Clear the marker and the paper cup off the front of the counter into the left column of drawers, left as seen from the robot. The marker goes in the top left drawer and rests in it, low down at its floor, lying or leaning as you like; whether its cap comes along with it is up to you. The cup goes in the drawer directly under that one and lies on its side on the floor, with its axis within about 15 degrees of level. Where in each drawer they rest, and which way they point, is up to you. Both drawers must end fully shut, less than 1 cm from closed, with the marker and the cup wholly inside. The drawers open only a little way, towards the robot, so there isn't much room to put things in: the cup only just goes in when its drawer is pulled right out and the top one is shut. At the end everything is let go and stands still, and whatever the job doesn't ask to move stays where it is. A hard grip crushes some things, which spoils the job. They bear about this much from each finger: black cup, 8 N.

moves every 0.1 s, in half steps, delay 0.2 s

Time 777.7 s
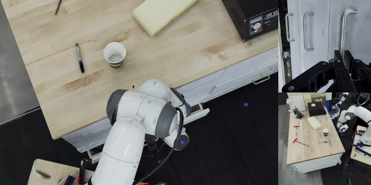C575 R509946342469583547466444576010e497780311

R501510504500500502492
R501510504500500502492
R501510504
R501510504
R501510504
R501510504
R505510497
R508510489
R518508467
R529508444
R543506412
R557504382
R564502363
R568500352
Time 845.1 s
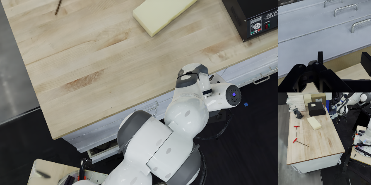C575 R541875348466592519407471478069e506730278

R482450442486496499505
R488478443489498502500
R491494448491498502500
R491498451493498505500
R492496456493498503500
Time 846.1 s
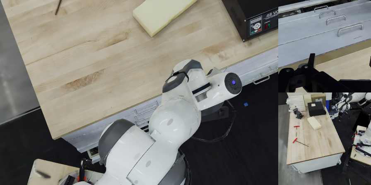C575 R539860341469595508407471478088e497720271

hold
hold
R501504504
R501504504
R501504504
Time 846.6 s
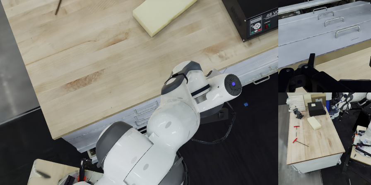C575 R538859340468595508407471478088e496719270

R501504504
R503504505
R503504505
R504504503
R504504503
R504504503
R503504505
R503502505
R503502505
R503500505
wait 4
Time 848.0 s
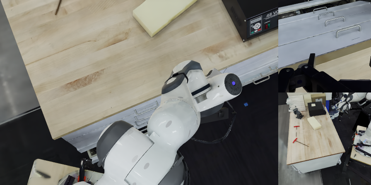C575 R538859340468595508407471478088e496719270

hold
hold
hold
hold
hold
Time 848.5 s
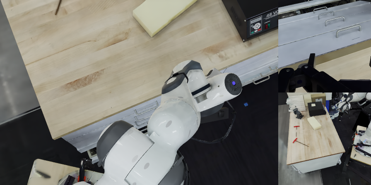C575 R538859340469595508407471478088e496719270

done
